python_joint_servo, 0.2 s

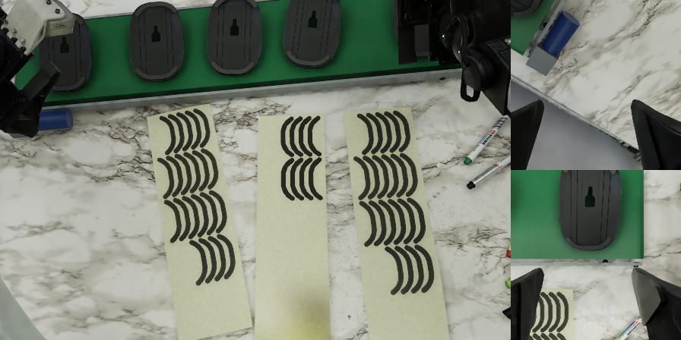R joints 19 109 85 -16 10 7, 499 -166 137, 77 7 -63, 10 -99 1, 87. L joints 16 117 116 -83 14 60, 384 404 161, 16 -18 -97, -71 -70 1, 87. Camera 4 0 852, 38 10 -92, 4 -99 -9
right.servo_j([0.333, 1.902, 1.479, -0.278, 0.183, 0.124])
right.gripper.move(0.087)
left.servo_j([0.271, 2.038, 2.031, -1.443, 0.242, 1.039])
left.gripper.move(0.087)

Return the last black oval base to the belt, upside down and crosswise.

right.servo_j([0.382, 1.703, 1.329, -0.342, 0.219, 0.165])
